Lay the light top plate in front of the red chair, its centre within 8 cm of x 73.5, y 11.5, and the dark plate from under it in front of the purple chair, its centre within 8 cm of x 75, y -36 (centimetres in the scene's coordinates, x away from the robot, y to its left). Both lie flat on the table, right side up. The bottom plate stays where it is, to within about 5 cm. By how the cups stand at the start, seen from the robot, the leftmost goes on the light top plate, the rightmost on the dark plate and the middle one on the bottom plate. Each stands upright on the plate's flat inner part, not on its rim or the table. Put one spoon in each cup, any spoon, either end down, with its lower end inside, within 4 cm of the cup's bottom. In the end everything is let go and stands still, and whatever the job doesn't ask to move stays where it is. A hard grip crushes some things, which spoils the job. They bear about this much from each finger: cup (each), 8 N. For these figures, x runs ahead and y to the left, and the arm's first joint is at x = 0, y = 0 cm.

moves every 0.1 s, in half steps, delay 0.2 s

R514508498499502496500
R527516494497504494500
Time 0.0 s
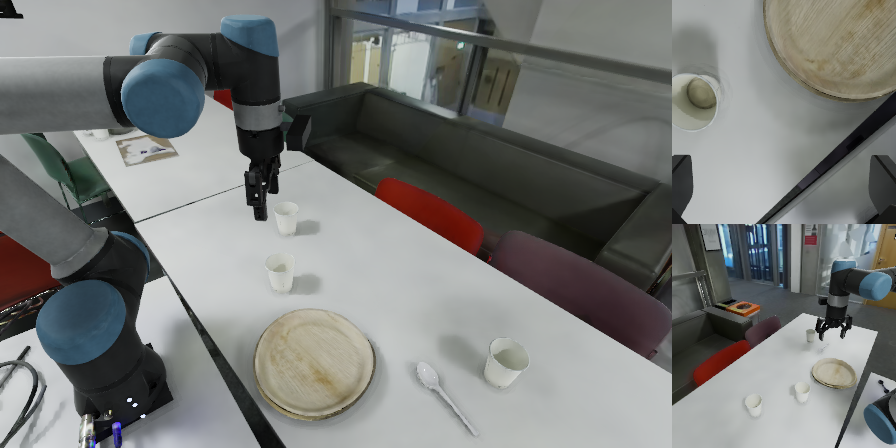C537 R471596389500600499490499401085

R561536487494508489500
R582550479492512485500
R611568473490516477500
R623574469490518473500
R631580468488520474500
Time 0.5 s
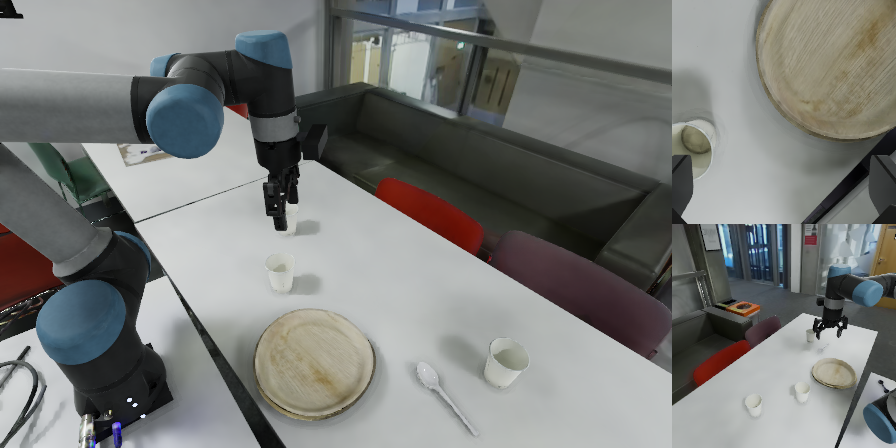C537 R483602387509599496484497401085

R631582468488520474500
R629582468488520474500
R628582466488518474500
R628582466488518474500
R628582466488520476500
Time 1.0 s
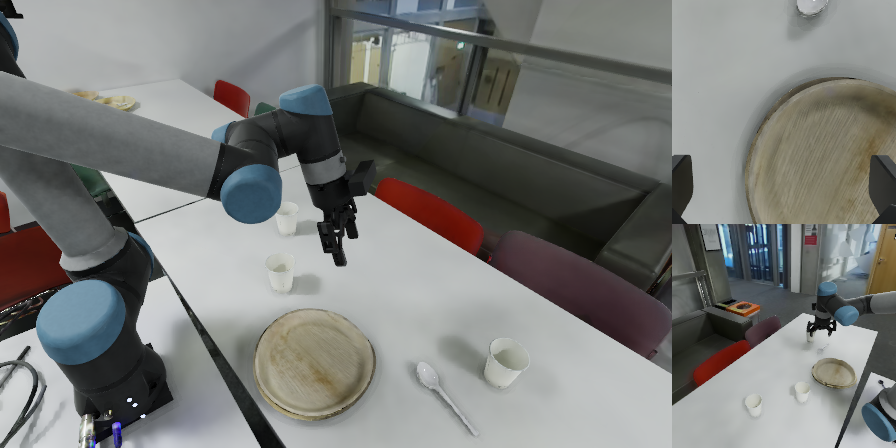C537 R513618380530594484469494405085

R629582468490520473500
R629582468488520474500
R629580468488518474500
R630578466488520474500
R631578468490520473500
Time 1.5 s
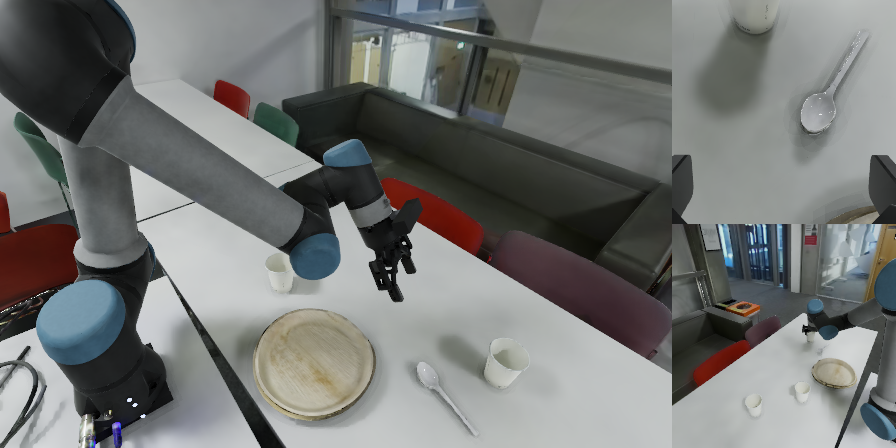C537 R543635373546584471454494411085

R631578468490520473500
R617572470490516475500
R607566471490516477500
R574550478492512485500
R552536484495508491500
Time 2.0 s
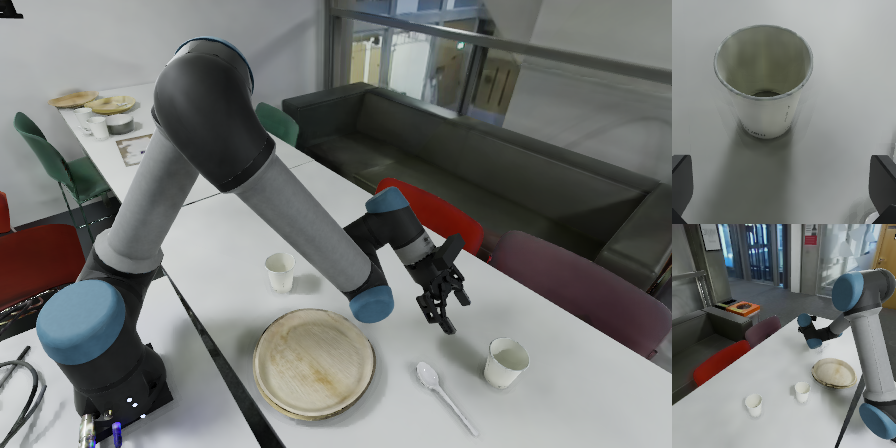C537 R572651367558569457441499419085

R519518491
R507512495
R498506498
R498506498
R498504498
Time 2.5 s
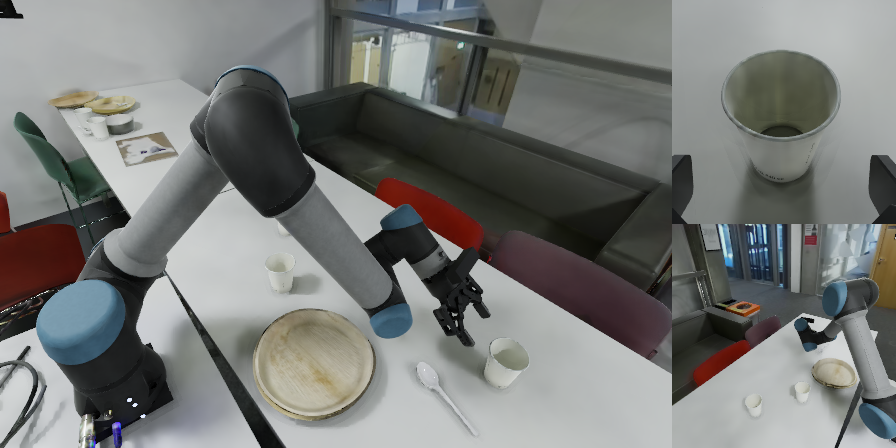C537 R581656364560564453438500422085

R498506498
R498504498
R498504498
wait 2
R505510495
R509518493
R522534484
R529544479
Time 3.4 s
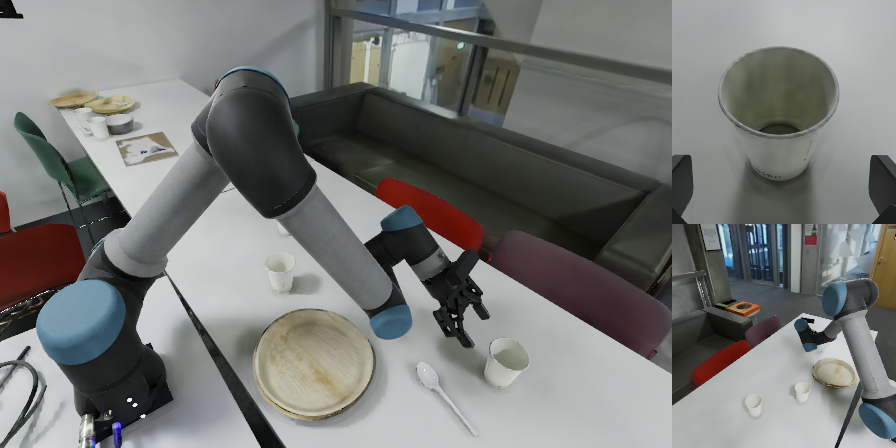C537 R581657364560565452438500422085

R542558471
R546562469
R544554469500500500479
R538542474500500498479
R527526482500500498481
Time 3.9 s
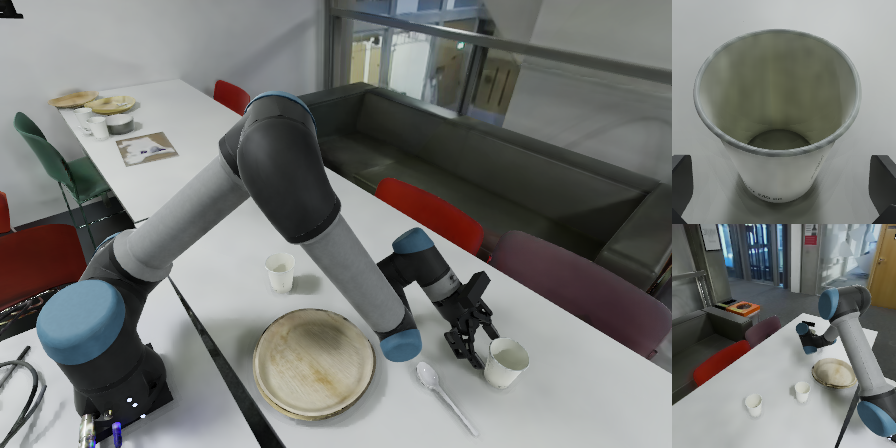C537 R588668358559565452438499422084

R521518489
R509508495
R506504499
hold
hold
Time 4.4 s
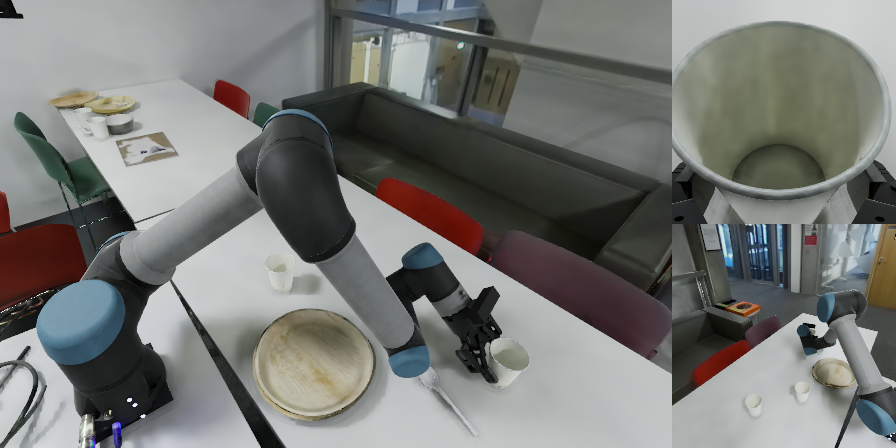C537 R593674355560564452437500422064

R502494502
R502490502
R502474500
R502462500
R502448500
R500444502
R500450502
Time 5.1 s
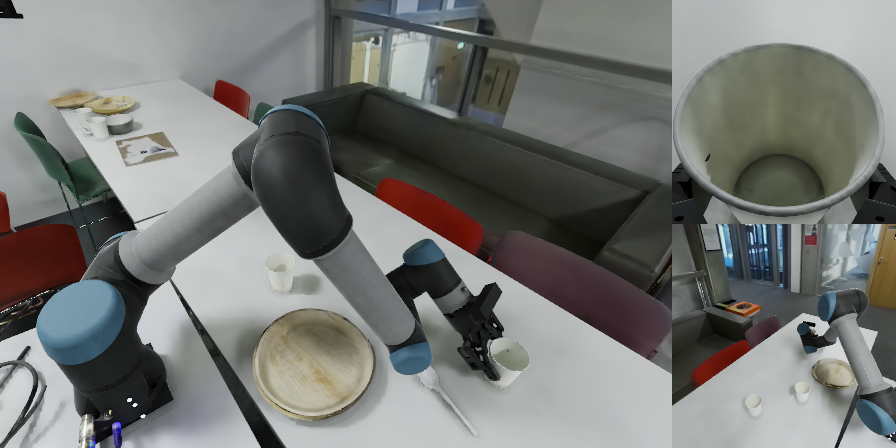C537 R593670355560564452437500422064

R500460502
R500476502
R500486502
R500492502
R500494502
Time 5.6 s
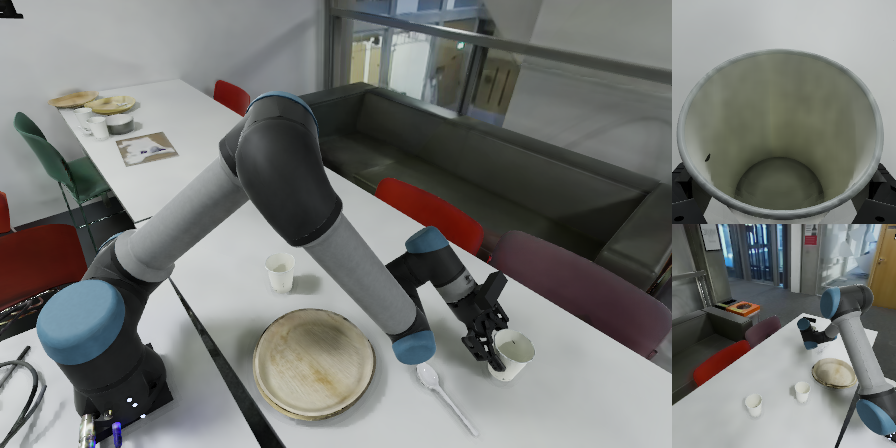C537 R593663355560564452437500422064

R500494502
R500494502
R500494502
hold
hold
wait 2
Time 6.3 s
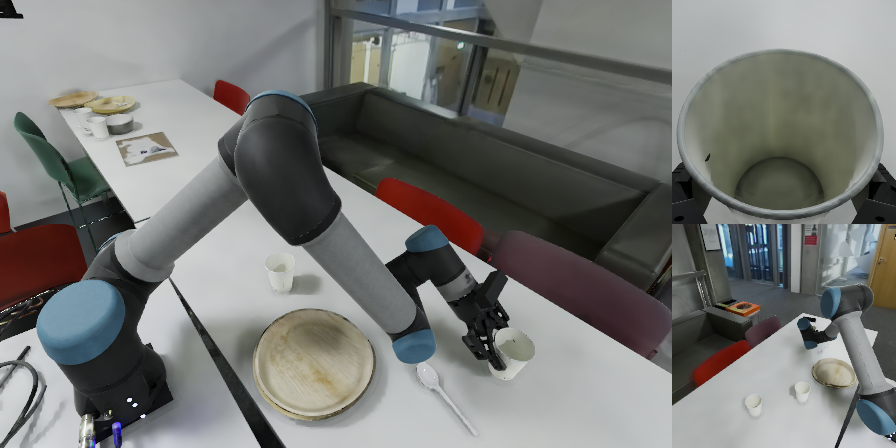C537 R593662355560564452437500422064

R504500485
R508502472
R514504437
R521508414
R525516391
R527526388
R522536406
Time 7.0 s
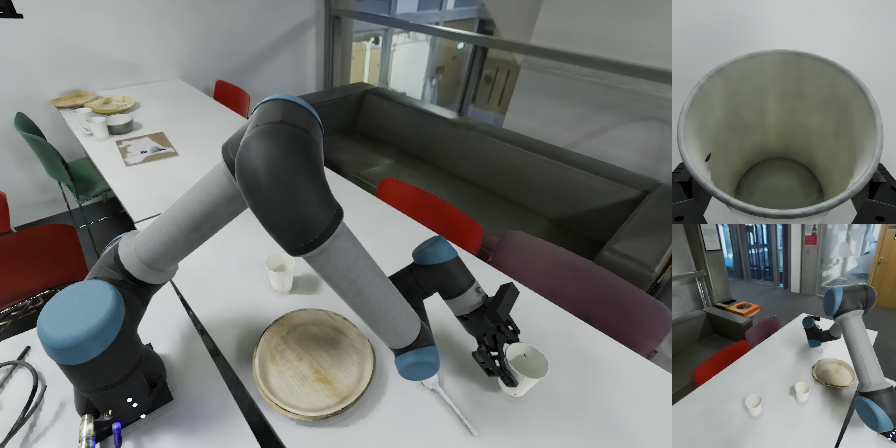C537 R596662344560564452438500422064

R517542429
R510544462500500502521
R505542481500500502521
R501532496500500500519
R501524496500502500506
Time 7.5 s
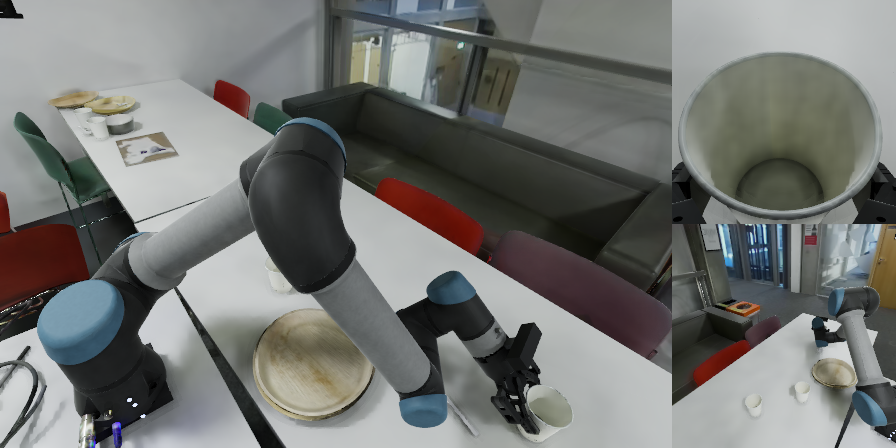C537 R600668328560564452438500422072

R501514496
R501510496
R500508498
R500508498
R500508498
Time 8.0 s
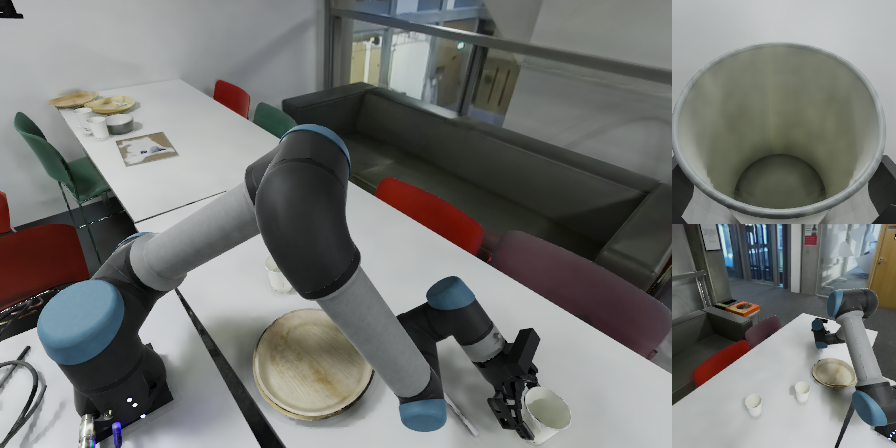C537 R600671327560564452437500422084

R500506498
hold
hold
hold
hold
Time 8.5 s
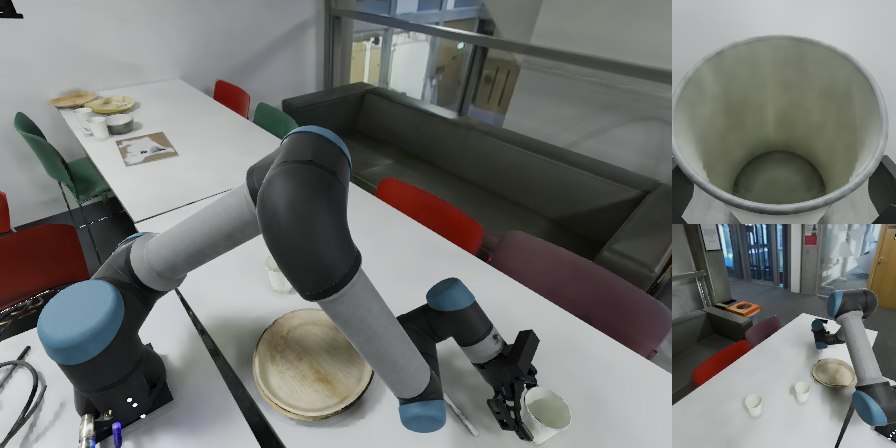C537 R600672327559565452437500422084

R494492503
R487484510
R469466523
R459454535
R435444553502506510500
R421444563503514518500
R402454574507526533500
R395466577508534541500
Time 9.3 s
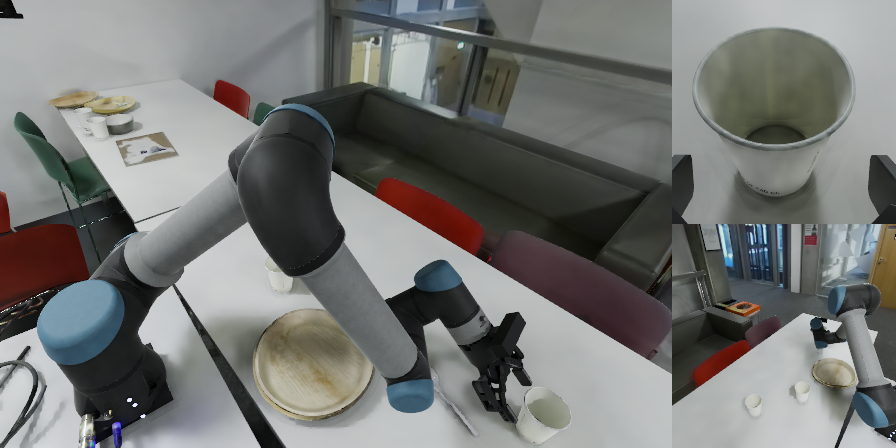C537 R591665334556567451435498424084

R389482582510542553460
R424486556506530538460
R422490559506534541460
R407492567510540549460
R378490590512554565463
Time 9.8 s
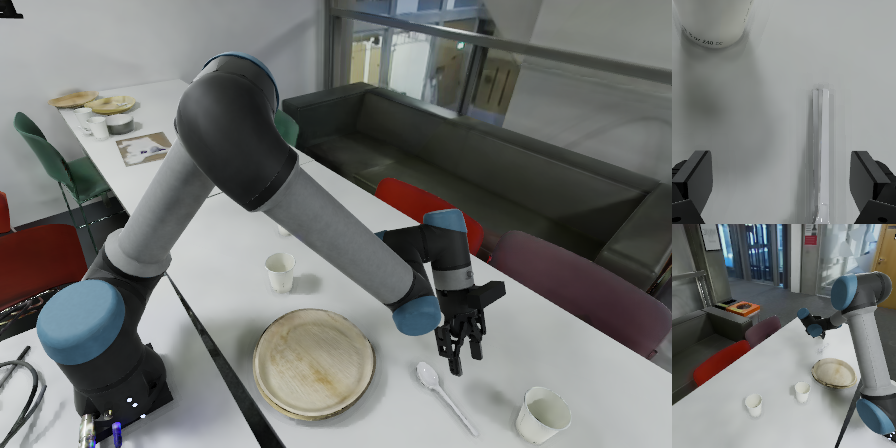C537 R569661349517582446422478442059

R378490590512554567473
R382492589512554565488
R397496579511546557500
R410498569510540549500
R439498548505526534500
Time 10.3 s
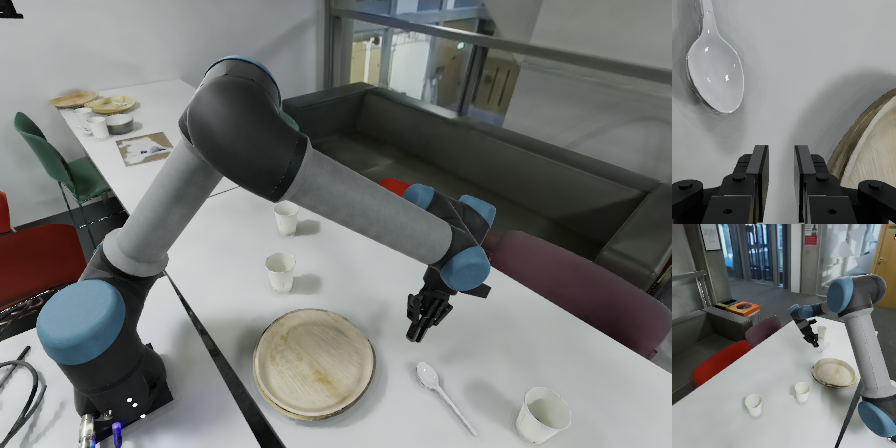C537 R544660367457580458424443470014

R455498535504520524500
R480500517502508510500
R489500510503504506500
hold
hold
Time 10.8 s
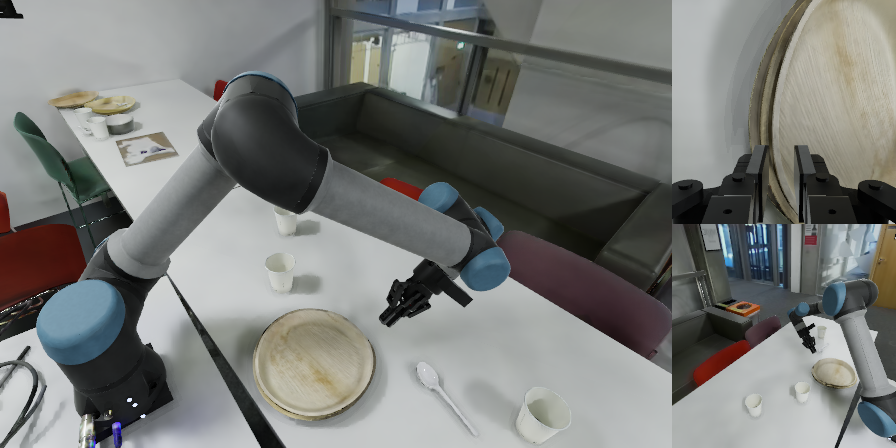C537 R533660375434569471433428480014

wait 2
R494506499
R489514496
R480528491
R474536488
R467540485
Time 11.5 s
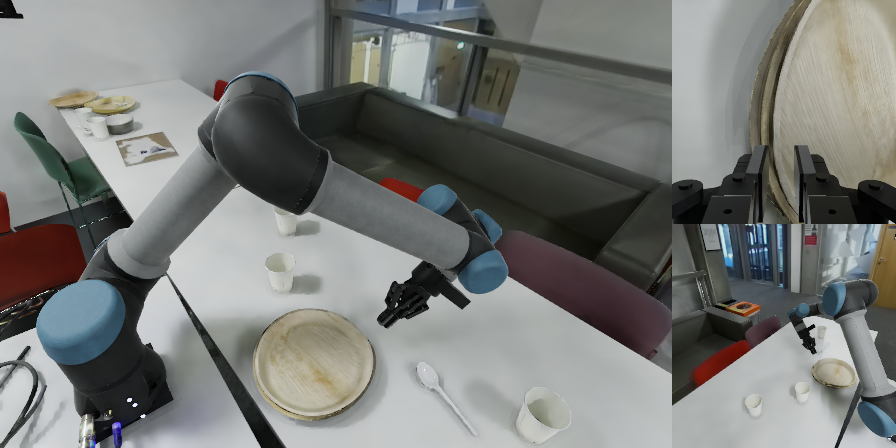C537 R531662375434569471434428480014

R465540483
R469530485
R476522488
R484508490
R491504493
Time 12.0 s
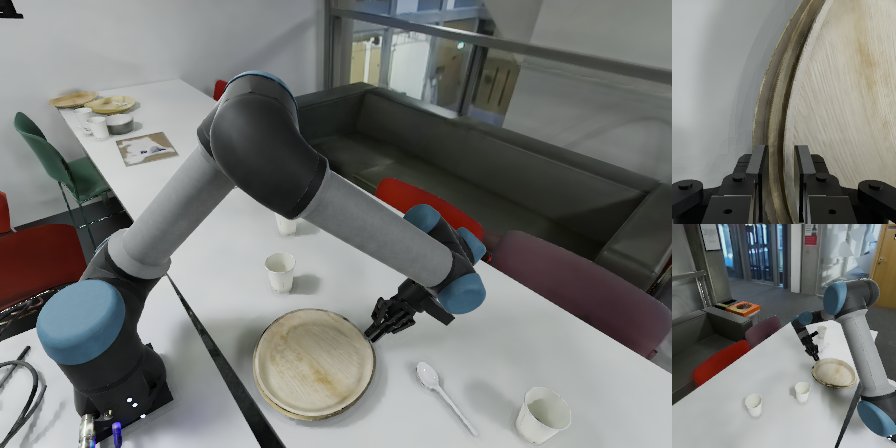C537 R525671372433569471434428480014

R495498495
R498498498
R498496498
R500496498
R500496498
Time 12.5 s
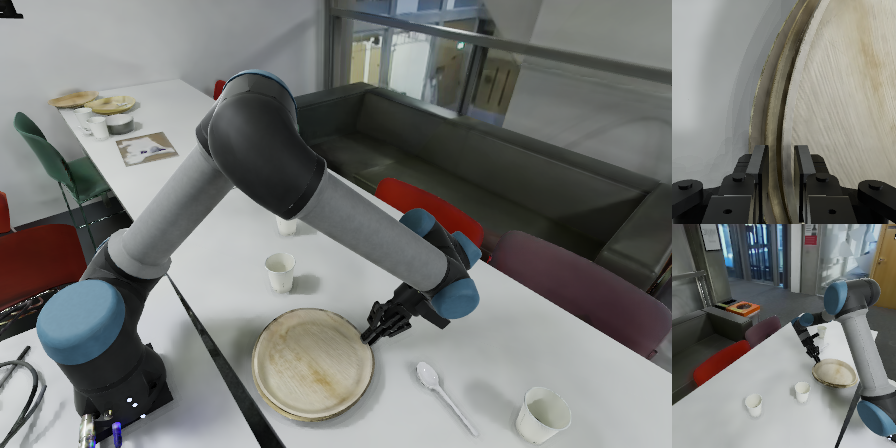C537 R523672371434569471434428479014

R500496498
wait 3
R500498498498500500486
R500498498498500500486
R500500500500500500487
R502500502500500498495
R500500502500500500495
R500500500500500500495
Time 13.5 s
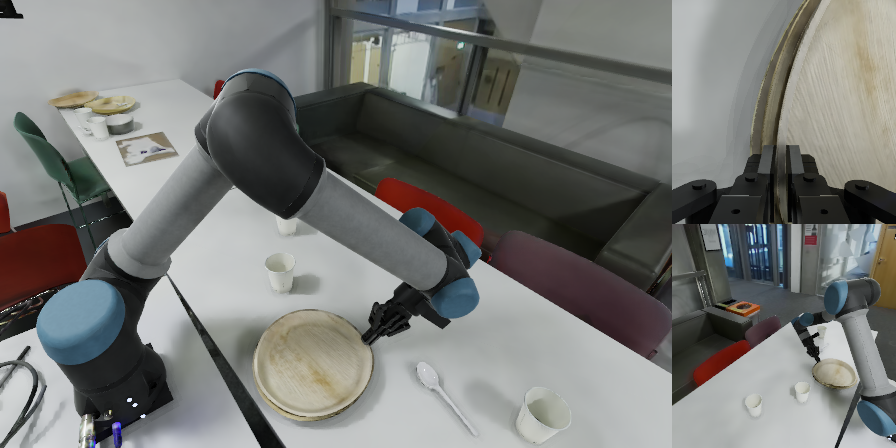C537 R523672371434569471434428480005

hold
hold
hold
R500498500497500507495
R500494500494502515495
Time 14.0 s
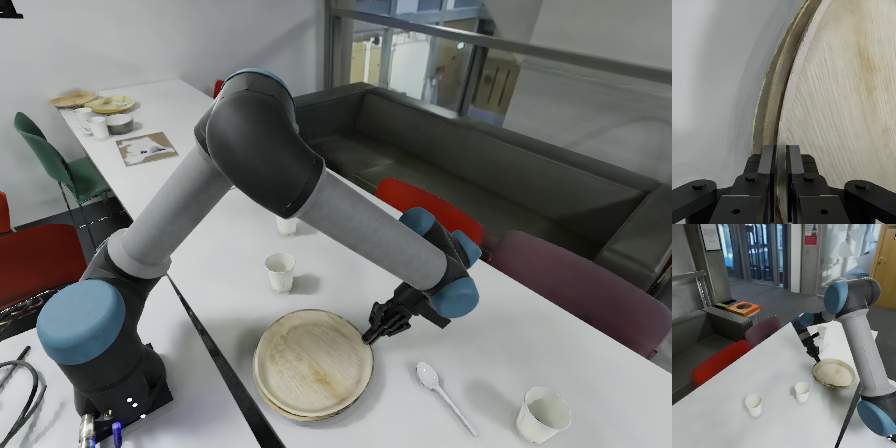C537 R523672371434569471434428480005

R500482500488502528495
R498470500486502539495
R498444498484502541495
R496426499486502541496
R496414499488502528496
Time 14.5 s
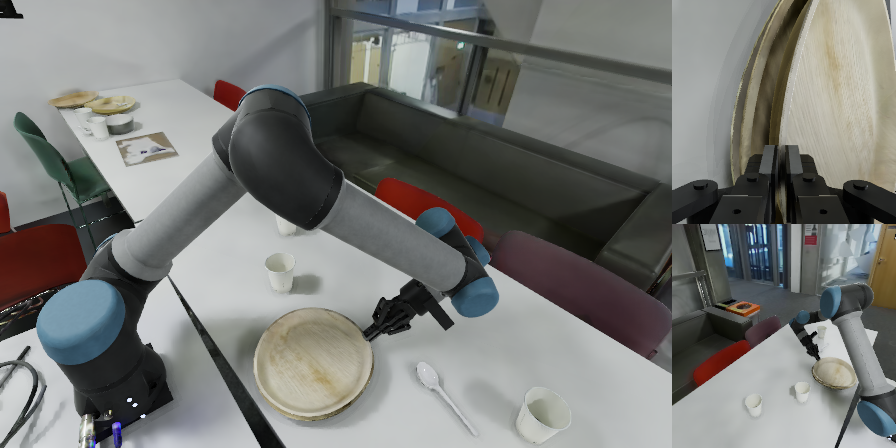C537 R523667371422554468447416486004

R496414499493500519497
R496434499496500511497
R498452500497500507497
R500478500
R500490500
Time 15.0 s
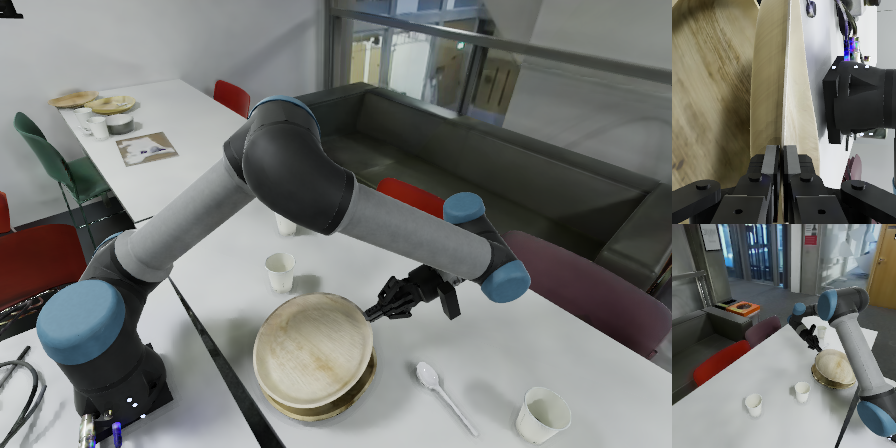C537 R522650371414536465464407492002

hold
hold
hold
R506488511500506500497
R509476521500512500497
R518454550500526500497
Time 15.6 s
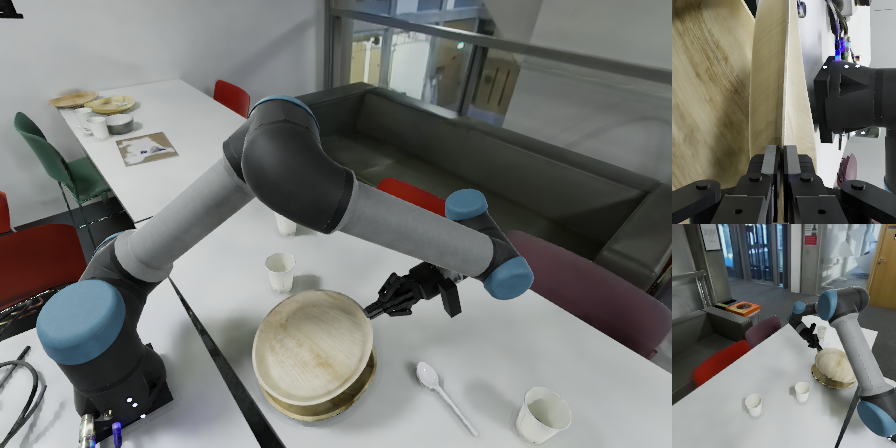C537 R522648371413536466464407493002

R523442567500536500497
R536432600498550500497
R542432615498556500497
R549446634498560500497
R550462638498560500497
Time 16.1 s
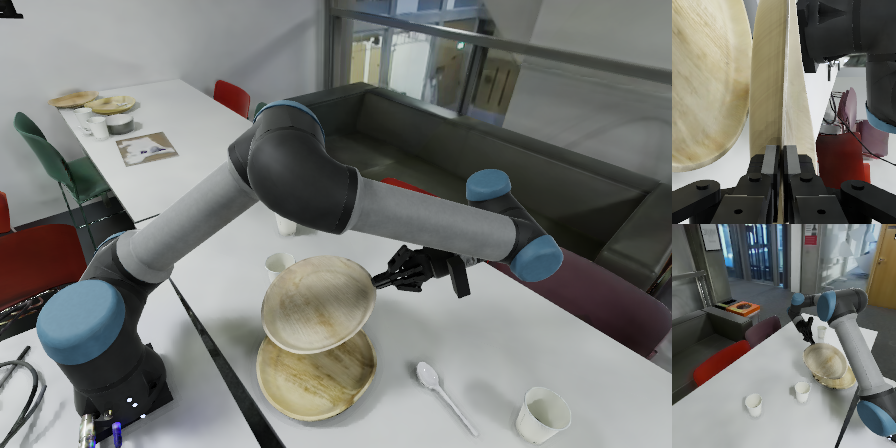C537 R527636385408536488463407503002

R552490642498560502497
R555506643498560502497
R552534642498560502497
R552548640498560500497
R549574630498560500497
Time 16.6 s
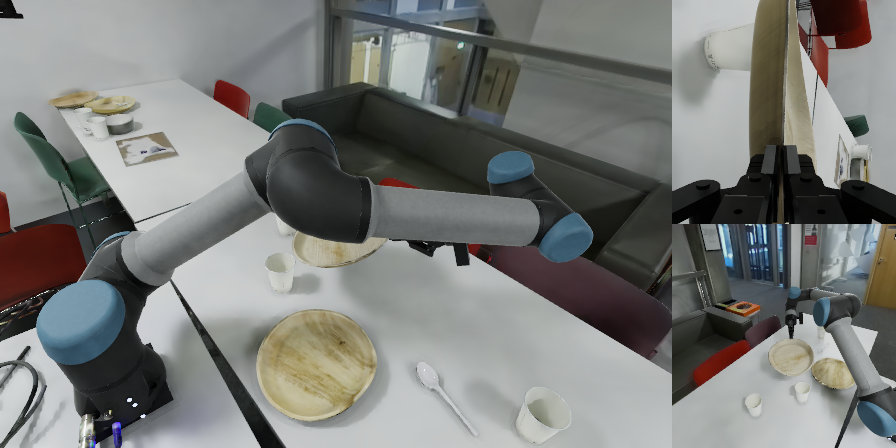C537 R538630416412536531469407520002

R547586622498558500497
R540598601498552498497
R533600584497546496497
R524600551493532495497
R519596531491522493497
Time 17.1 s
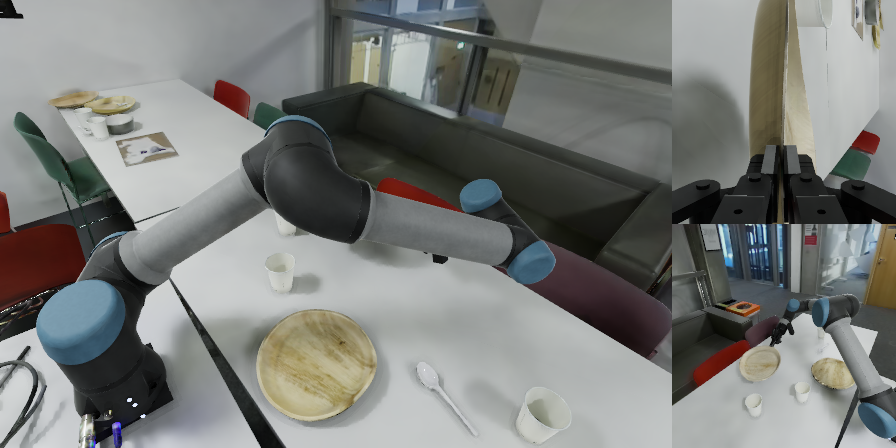C537 R549648443434538565480408533002

R513588508484508490497
R506586499482502489497
R501572494482498489497
R499562496484498488497
R498542498487498492497
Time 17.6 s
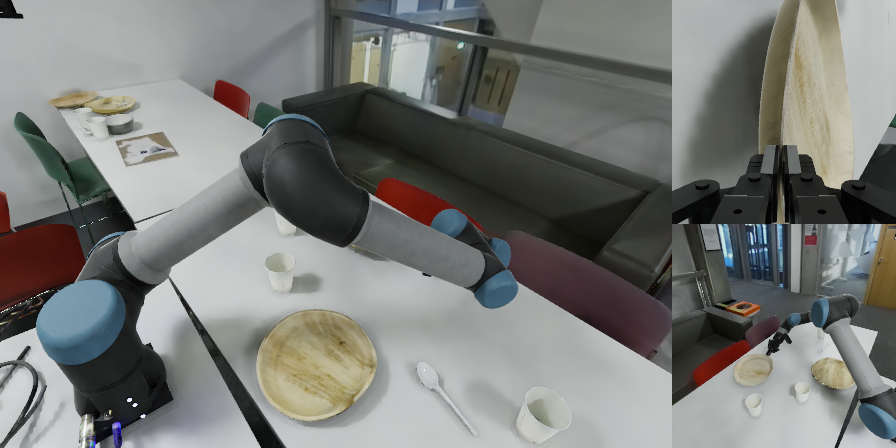C537 R553667448446549569478413545003

R498530500489498496497
R496516501496500499517
R496512501498500500517
R496508501500500500517
R498504500500500500505
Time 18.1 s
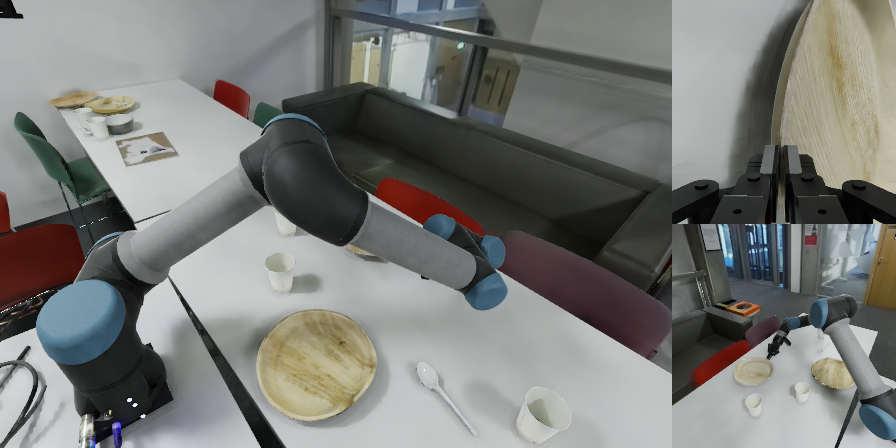C537 R553674448449557564473418551009

R498506500
R498504500
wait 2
R505498495
R508492489
R513476480496502503500
R512464476495504505500
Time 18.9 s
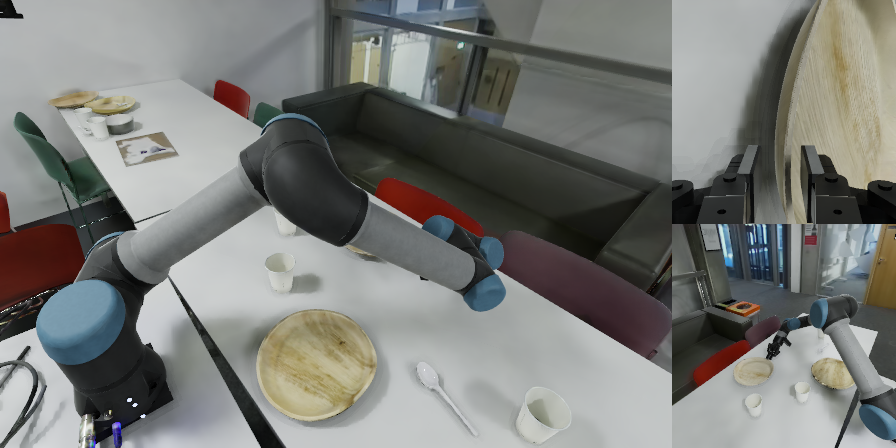C537 R553674447449557564473418551020

R497440480488510512500
R480428489482516517500
R443422509469524525540
R417426525464528530540
R383442542459532535540
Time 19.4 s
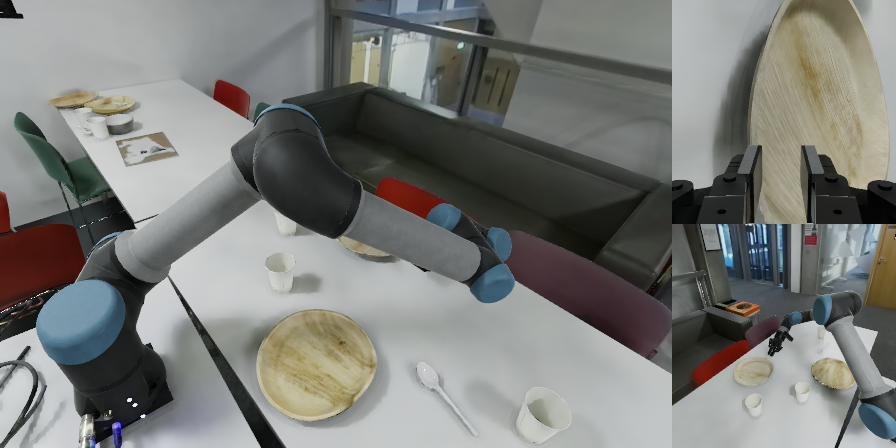C537 R552664444448558563484421560021

R372456548459532535540
R358476552459534535537
R358484552459532535523
R356494553459534535510
R357498555457532535500
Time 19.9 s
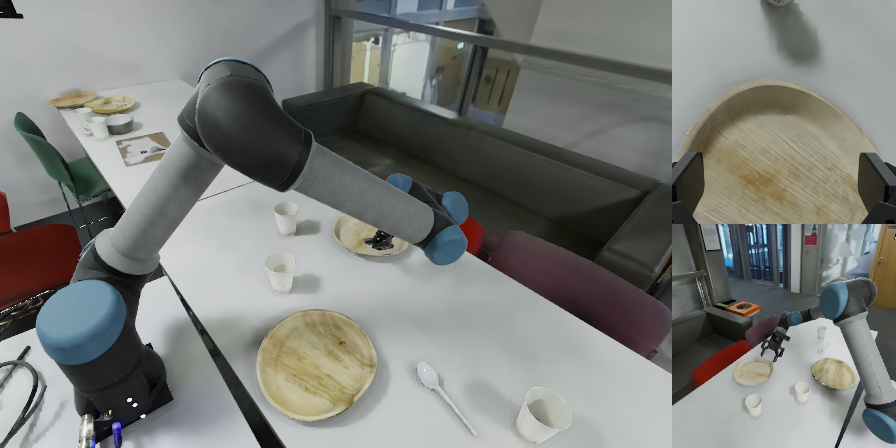C537 R525654453446563557520444581079

R359502554459534535500
R359504554459532535500
R378504545464530532500
R393504541470524527500
R427502528480518517500
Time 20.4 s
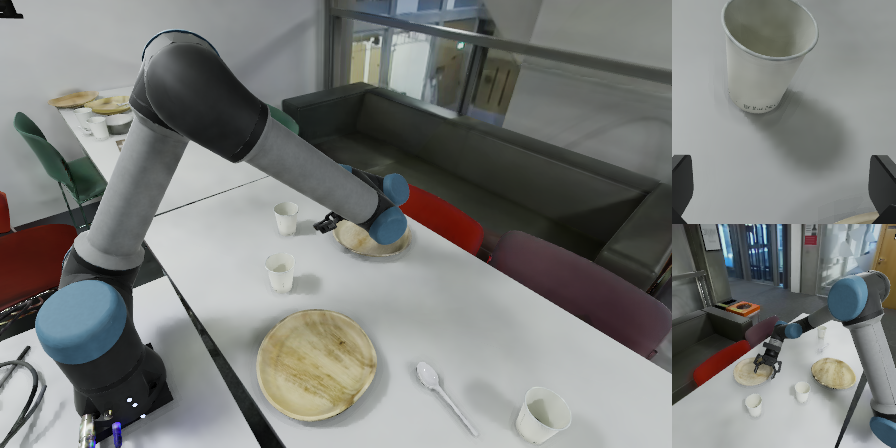C537 R493655465442565550553482583084

R448502520486512512500
R477498510493506505500
R491498505
hold
hold
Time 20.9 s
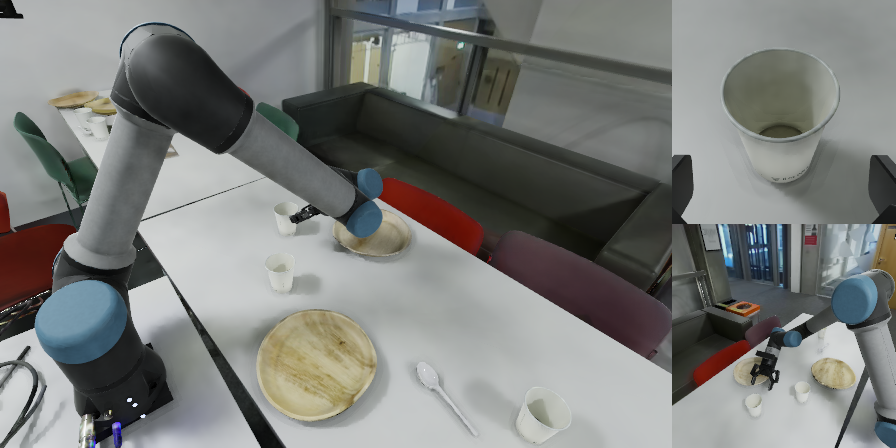C537 R480656471440564548563501578084

hold
R494506503
R491516505
R480534515
R473548520
R460560529
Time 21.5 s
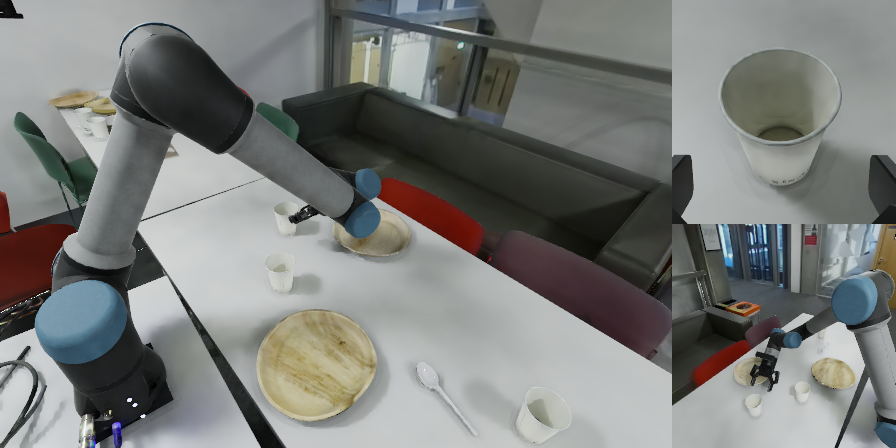C537 R479658471440564548563500578084

R456566531
R456558531500500502479
R462548528500500502479
R473530518500500502481
R480524513
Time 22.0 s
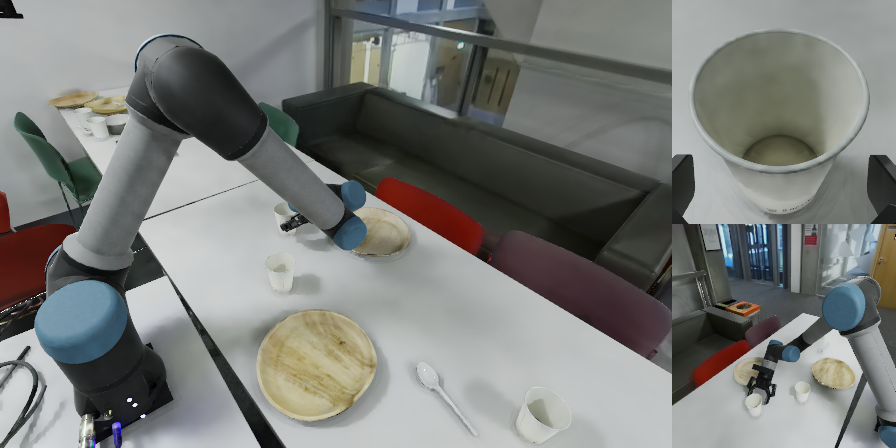C537 R471670478441564548563500578075

R491514505
R494508503
R498504500
R498504500
R498504500
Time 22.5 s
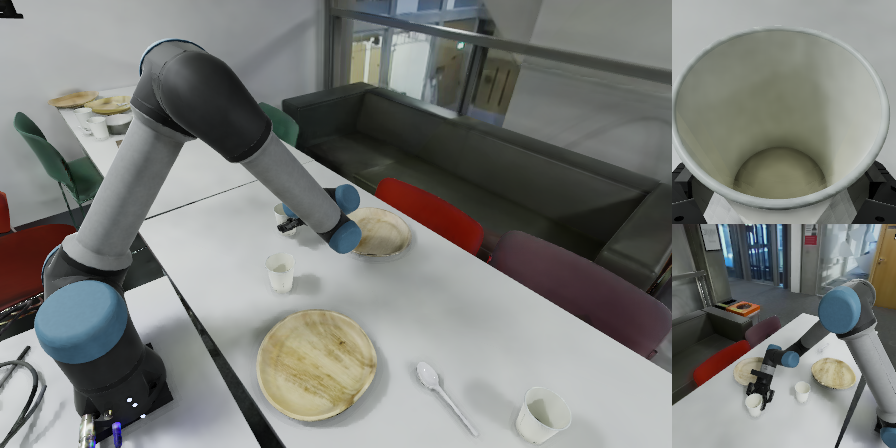C537 R468673480440564548563500578064

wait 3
R500496500
R500492500
R500480500
R500470500
R502452500
R502442502
R502438502
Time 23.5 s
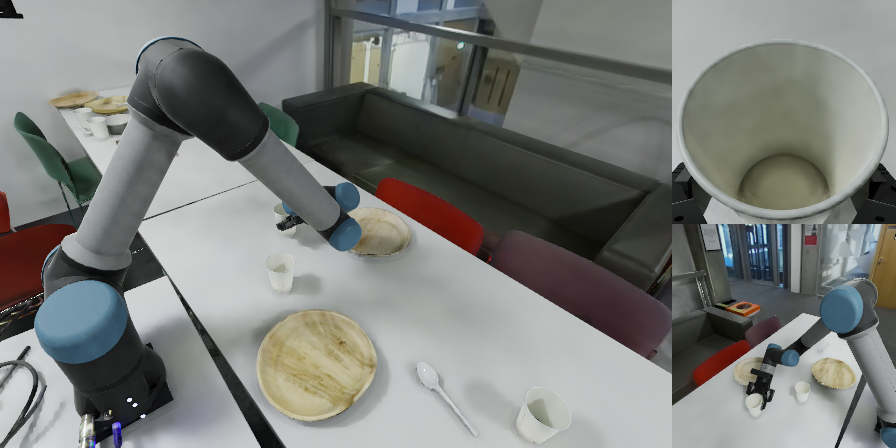C537 R467670480440564548563501578064

R502442502
R504454501
R504464501
R504480501
R504486501
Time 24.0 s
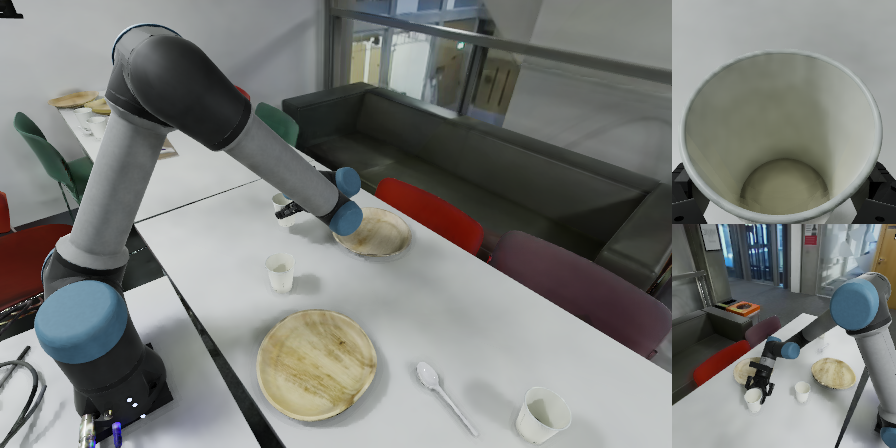C537 R467660480440564548563501578064

R504492501
R504492501
R504492501
R504492501
R502494502
hold
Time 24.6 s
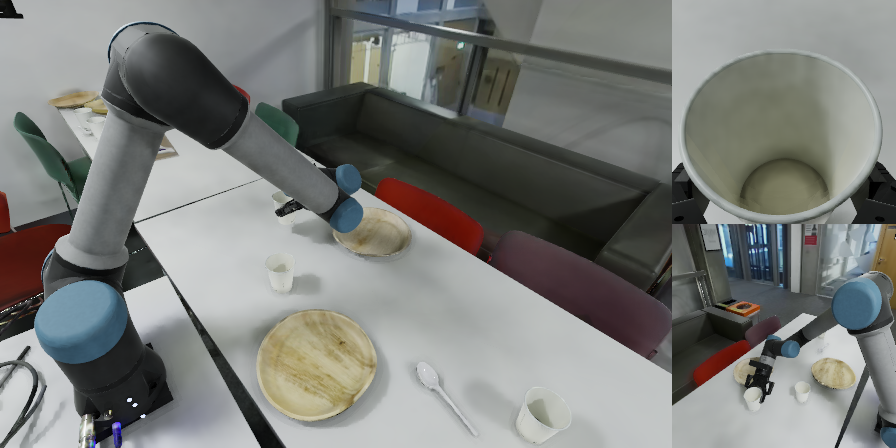C537 R467658480440564548563501578064

hold
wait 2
R514496498
R528490496
R562482492
R585480489
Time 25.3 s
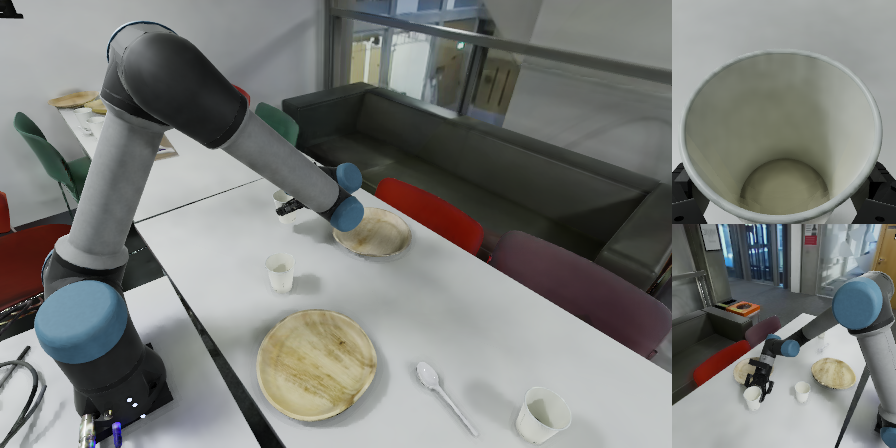C537 R469657480440564548563500578064

R619482485
R635486481
R649498481
R650506479
R649526481
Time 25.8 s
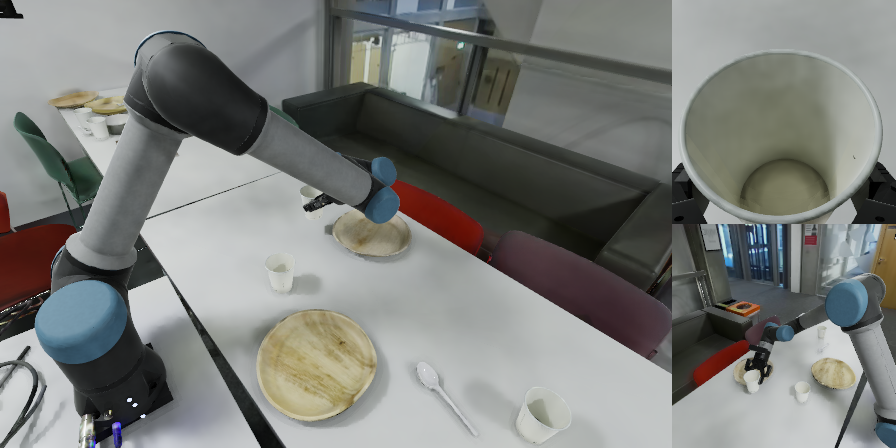C537 R492652477440564548563500578064

R647536479
R631554482
R619564482
R585572487
R563574490
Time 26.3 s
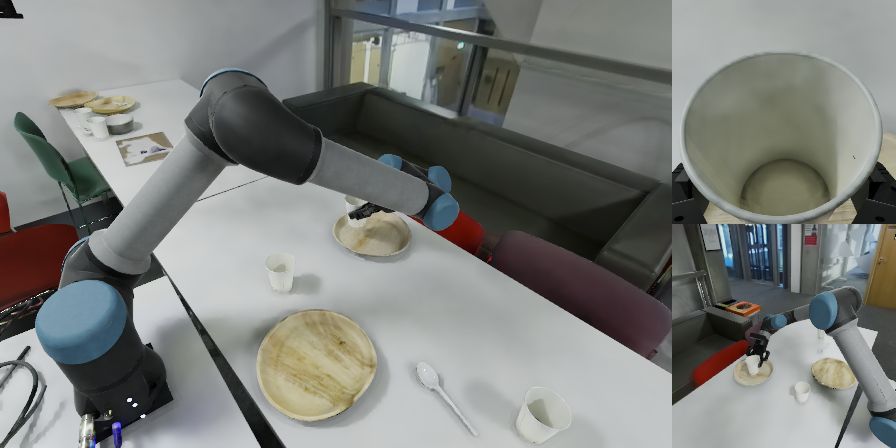C537 R524657474440564549563499578064

R527562494498500500521
R514554496498500500521
R499538496498500500519
R497530496498500502506
R495518497
